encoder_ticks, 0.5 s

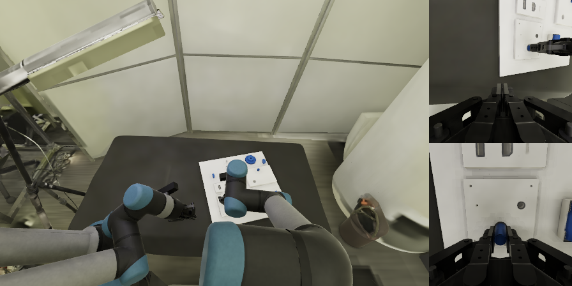R joints -187 -95 144 -138 -91 -19, 330 -155 51, -2 0 -100, 22 -98 0, 15. L joints -244 -122 156 -156 -97 -78, 232 18 153, 12 -52 -85, 19 -83 53, 1. Camera -89 -55 959, 66 -2 -75, -1 -100 2
-77,968,3685,480,1018,1830,15,-723,657,3828,278,943,1157,1

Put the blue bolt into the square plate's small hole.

-79,967,3688,475,1020,1828,38,-723,657,3828,278,943,1157,0
